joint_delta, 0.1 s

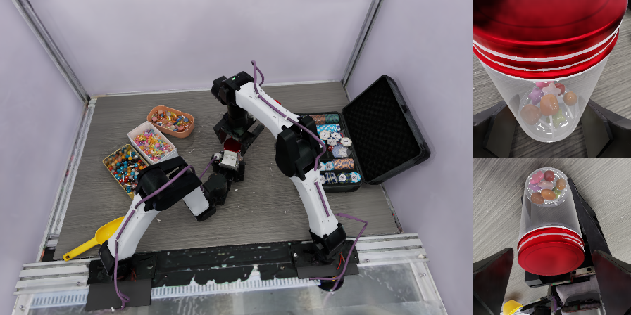R joints 32 130 127 -87 4 74, 350 -55 120, 3 -5 -100, -66 -75 2, 84. L joints -57 135 50 84 -35 0, 355 -53 27, 93 -36 -3, -36 -93 -2, 64. Camera -194 -40 894, 54 -2 -84, -7 -100 -2

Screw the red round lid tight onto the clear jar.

R501502510495500509499 L500500500500501500489
